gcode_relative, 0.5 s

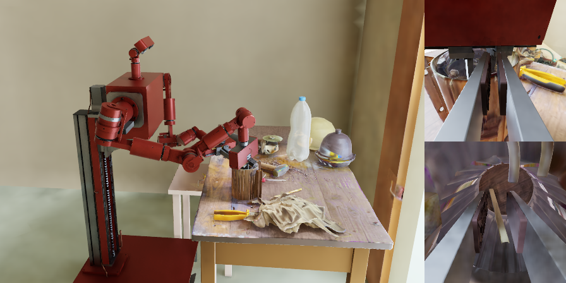R 490 -144 67, 6 10 -99, -47 -88 -12, 17. L 438 -124 153, 64 -76 -13, -77 -64 0, 5. Camera 529 -1772 832, -10 93 -34, 99 11 0

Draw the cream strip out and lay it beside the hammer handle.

T1 G91 G1 X-6.9 Y2.2 Z-8.8 A-0.2 B1.4 C0.8 S17.5
T2 G91 G1 X0.0 Y0.0 Z0.0 A0.0 B0.0 C0.0 S4.9
